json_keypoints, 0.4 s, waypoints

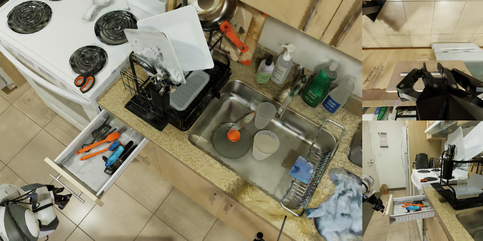R 438 163 -99, 39 -29 -87, 61 79 1, 42. Camera 112 -353 1273, 44 1 -90, -1 -100 -1
{"arm": {"points": [391.1, 198.4, 6.3, 419.0, 138.9, -98.7, 456.5, 187.7, -98.4]}}

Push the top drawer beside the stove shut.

{"arm": {"points": [465.7, 148.7, 1.5, 496.0, 86.2, -101.2, 533.6, 135.9, -101.5]}}
